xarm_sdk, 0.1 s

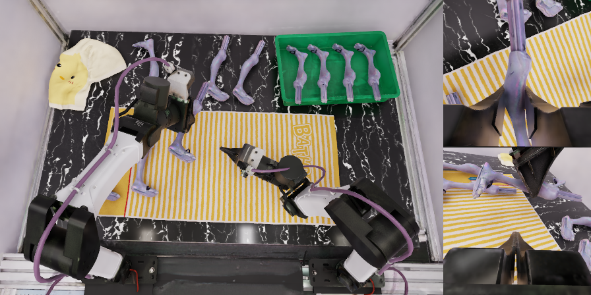R 315 30 110, 43 90 -1, 87 -41 26, 0. L 407 132 116, 58 -43 -69, -42 -89 20, 27. Camera 63 40 911, 31 0 -95, 1 -100 1
right.set_servo_cartesian([314.6, 30.4, 110.1, 92.7, -75.0, 151.7])
right.set_gripper_position(0)
left.set_servo_cartesian([406.7, 131.9, 116.5, 164.1, -44.0, -14.3])
left.set_gripper_position(261)

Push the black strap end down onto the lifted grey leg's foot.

right.set_servo_cartesian([314.5, 61.1, 122.5, 84.4, -71.6, 164.8])
left.set_servo_cartesian([406.4, 131.6, 116.4, 164.1, -44.0, -14.4])
left.set_gripper_position(0)
